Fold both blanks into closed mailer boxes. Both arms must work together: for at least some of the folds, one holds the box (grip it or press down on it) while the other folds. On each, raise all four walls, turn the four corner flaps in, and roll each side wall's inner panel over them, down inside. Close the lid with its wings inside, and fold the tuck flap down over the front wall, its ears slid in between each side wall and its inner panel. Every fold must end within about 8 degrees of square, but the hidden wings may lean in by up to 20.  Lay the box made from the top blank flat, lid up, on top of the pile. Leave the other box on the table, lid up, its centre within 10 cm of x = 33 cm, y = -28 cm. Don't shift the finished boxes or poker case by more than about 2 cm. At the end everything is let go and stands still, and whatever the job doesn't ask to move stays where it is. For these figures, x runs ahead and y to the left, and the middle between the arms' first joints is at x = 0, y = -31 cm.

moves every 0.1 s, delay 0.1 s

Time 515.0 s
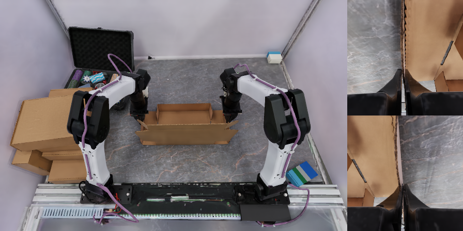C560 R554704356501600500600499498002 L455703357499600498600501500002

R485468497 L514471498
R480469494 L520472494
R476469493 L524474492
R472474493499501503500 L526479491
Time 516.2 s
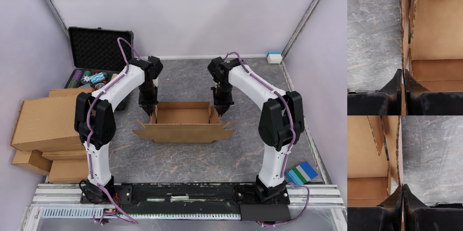C560 R542688357503600503600497498001 L468687359499600501600501498002

R484503497497501502500 L512506494496497501500
R486504497497501502500 L510505494497497501500
R490505497497501502500 L507506494497497501500
R493506497497501502500 L505506494497497500500
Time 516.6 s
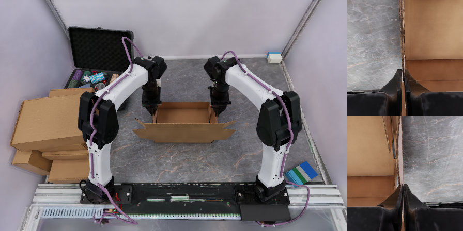C560 R539687357502600503600498498001 L471687359499600501600501498002

R494506497497501502500 L503506494497498501500
R494506497497501502500 L503506494497498501500
R494506497497501502500 L503506494497498501500
R495506497497501502500 L502505495497498501500
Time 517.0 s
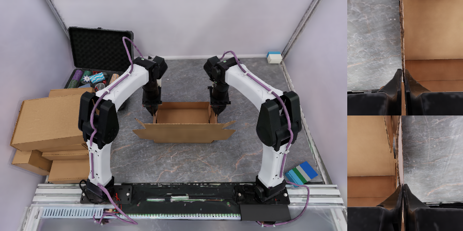C560 R539687357502600503600498497001 L471687359499600501600501498002

R495506497497501501500 L501505495497498500500
R496505497497501501500 L501504496497498500500
R497504497 L500502496
R498504497 L500502497
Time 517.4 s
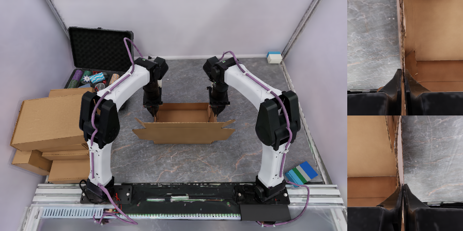C560 R538688357501600502600499497001 L472688358499600500600501499002

R499504497 L500502497
R499504497 L500502497
R499504497 L500502497
R499504497 L499502497
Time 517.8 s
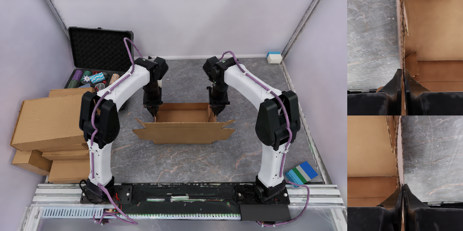C560 R538688357501600502600499497001 L472688358499600500600501500002

R499504497 L499502497
R499504497 L498502497
R499504497 L498502497
R499504497 L498502497
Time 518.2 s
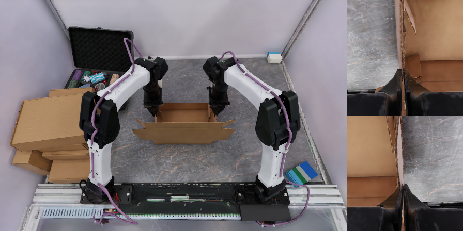C560 R538688357501600502600499497001 L473688358500600500600500500002

R499504497 L497502497
R499504497 L497502497
R499504497 L497502497
R499504497 L497502497
R497504497 L493501497
R494503497 L489500497
R492502497 L487500497
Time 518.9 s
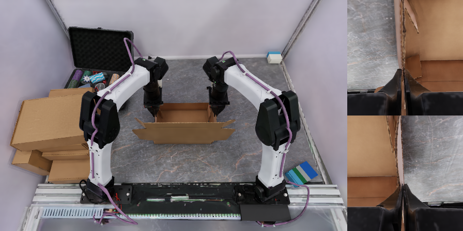C560 R538688357501600502600499497001 L473688358500600499600500500002

R492500498 L486499497
R496500498 L486496497
R501499497 L485493497
R505499497 L489490499501502502540
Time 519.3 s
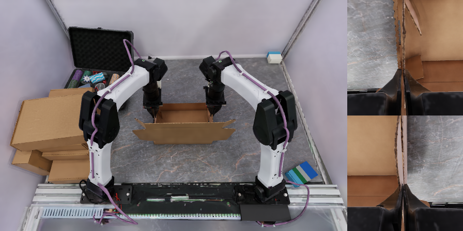C560 R534687357498600502600502498001 L471689357500600497600500501002

R507499497498501498500 L491490500502502501540
R507499498499501497500 L492491502503503501540
R508499497499500497500 L495491506505503500540
R508499498499499497500 L495491508505503499540
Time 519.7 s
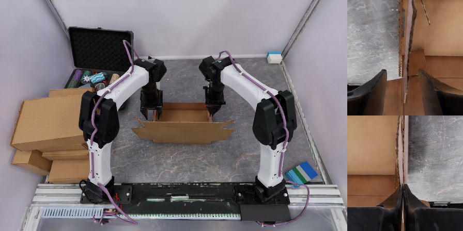C560 R533688357498600502600502496001 L470689355498600493600502502050

R508498497499499497500 L496491509506503499528
R508498497499498497500 L496491509506503499506
R508499497499498497500 L497492509506503499500
R508499497499498498500 L499492508505503499500
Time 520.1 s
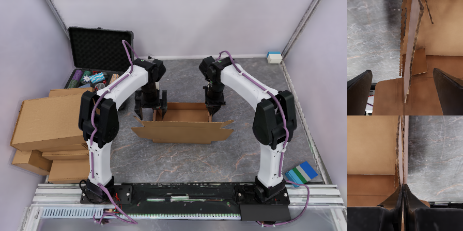C560 R533688357498600502600502496001 L469689355498600493600502502084

R508499498499499498500 L500492507505502499500
R507499497499499498500 L501492506505501499500
R506499497499498498500 L501492505504501499500
R505499497 L501495504503500499500
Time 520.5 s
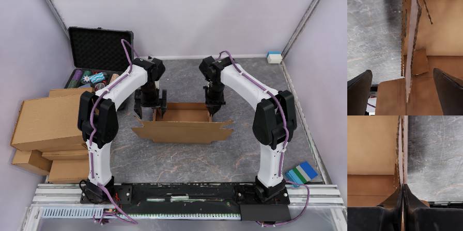C560 R533688357498600502600502496001 L469688356499600496600501500084

R504499497 L501498502
R502499497 L501500502
R500499497 L503503488498500504500
R498499499 L506504476497500507500
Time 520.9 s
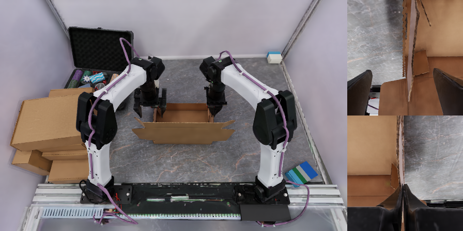C560 R535687356501600500600499498001 L469687357499600497600501499084

R497499501 L509506464496500510500
R497499501 L510508456494500512500
R497499501 L507507462494499510500
R497499501 L503507466495497508500
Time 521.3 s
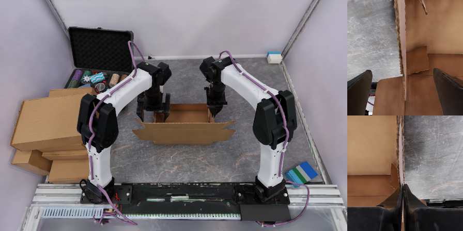C560 R535687355501600500600499498001 L473688349492600497600508495084

R497499501 L499507470496496506500
R498500501 L499506470496496504500
R498500502 L502503477498498503500
R498500502 L503504480498498502500
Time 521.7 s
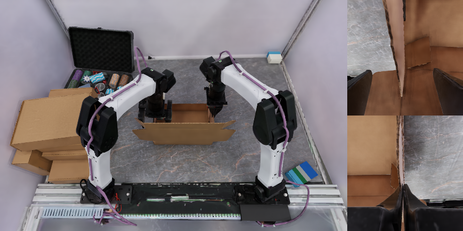C560 R535687355501600500600499498001 L472688343488599495599512497084

R498500502 L503506482498498502500
R499500502 L502507481498498502500
R499500502 L503507481498498502500
R499500502 L503506482498498502500
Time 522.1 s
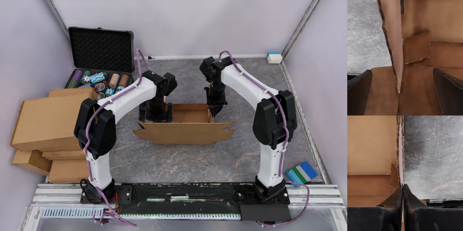C560 R535687355501600500600499498001 L473688340488599495599512496084

R498499501 L503506483498498502500
R499500502 L502506484498497502500
R499500502 L501506487498497502500
L501505489498498502500
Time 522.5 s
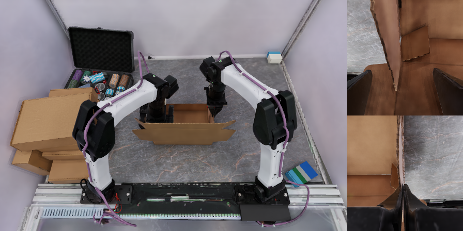C560 R535687355501600500600499498001 L474689338488599495599512497084

L501505490498498502500
L500505490497498502500
L500505490497498502500
L500505492498499502500
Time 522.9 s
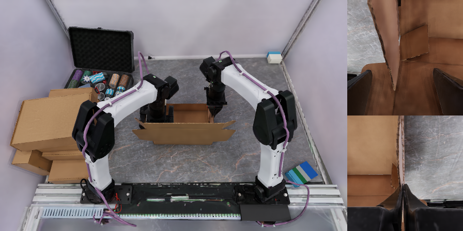C560 R535687355500600500600500498001 L474689337488599495599512498084

L500503494
L500502496
hold
hold
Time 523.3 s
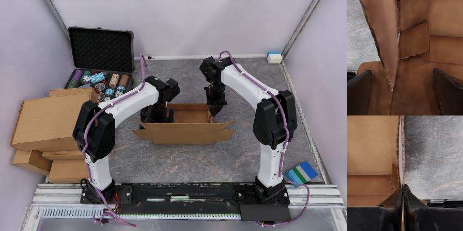C560 R535687355500600500600500498001 L474690335487599494599513498084

hold
hold
R500499500500500500490 L499507499
L500514499
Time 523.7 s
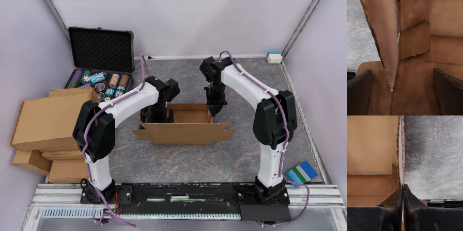C560 R535687356500600500600500498001 L474690335486599494599514498084

L501520499499499500500
L504522501
L497517503
L489513502
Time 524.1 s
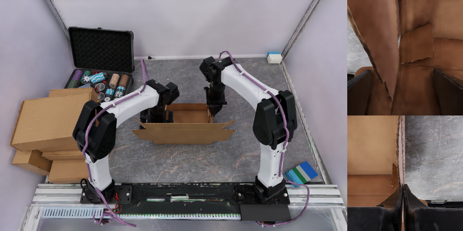C560 R535687356500600500600500498001 L473695334486599493599514499084

L483508504
L478503506
L476499512
L475498516
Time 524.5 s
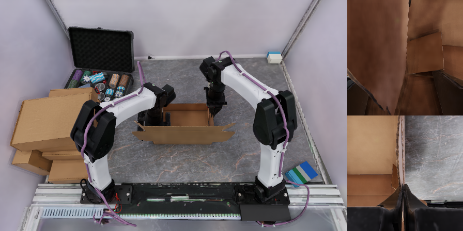C560 R535687356500600500600500498001 L469697334486599492599514501084

L477498518501503499500
L478499517501503499500
L482499514501504499500
L484499511502504499500
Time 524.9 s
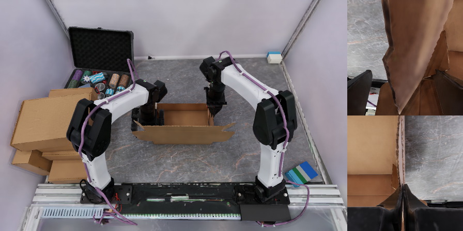C560 R535687356500600500600500498001 L463697338486599491599514502084

R500499500500500499540 L489499508502504499500
R500499500500500499540 L493499506502503500500
R500499500500500499540 L495499506502503500500
R501499500500500499540 L496499506
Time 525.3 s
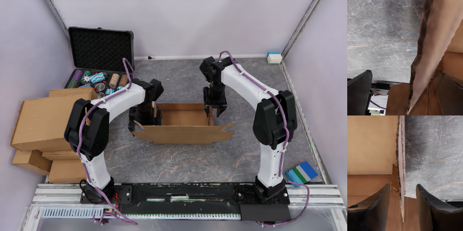C560 R535687356500600500600500497042 L461697339487599492599513501084

R501499500500500500540 L496499506
R501500500500500499530 L497499506
R501500501500500500507 L497499505
L498499504
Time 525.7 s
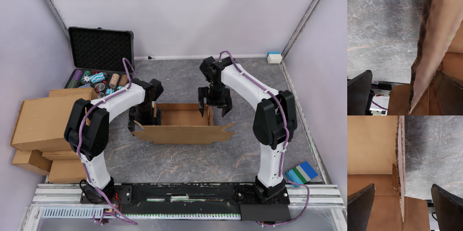C560 R535687356500600500600500497082 L460697339486599492599514499084

L499499503
L500499502
hold
L510499505
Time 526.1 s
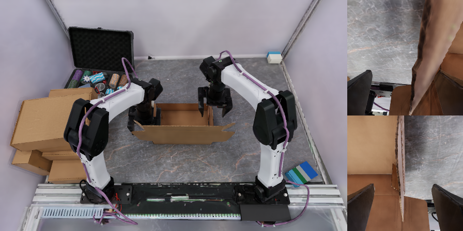C560 R535687356500600500600500497083 L460697340487599493599513498084

L520498509
R503502488498500495500 L526498522
R505503476496500491500 L529501531
R508504465494500487500 L526507534495498502500
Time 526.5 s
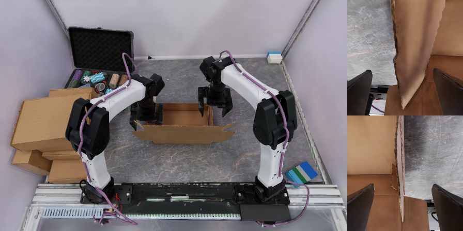C560 R535687356501600500600499497083 L464694346489599498599511498084

R508504466494500488500 L517510521493498503500
R505507462495500492500 L511509521493498503500
R503509462498501495500 L506508523493498503500
R502512460499501497500 L505507528494499503500
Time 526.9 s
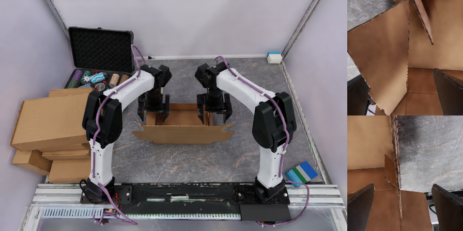C560 R536689347510599495599490498083 L470695357489599499599511498084

R498514474 L500511527494499503500
R496517489 L495512520492500503500
R497522498 L486510510492500503500
R499525499 L478510503493500503500
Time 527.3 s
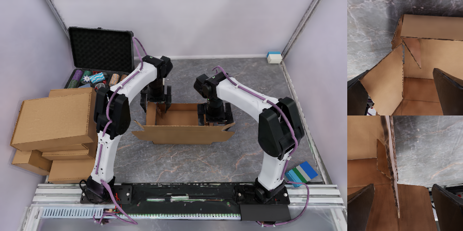C560 R536691338512599494599488498083 L472695368490599499599510500084

R507520499 L473510494493500503500
R515514501 L472510491493501503500
R521509502 L477507491495501502500
R524507502 L483501494
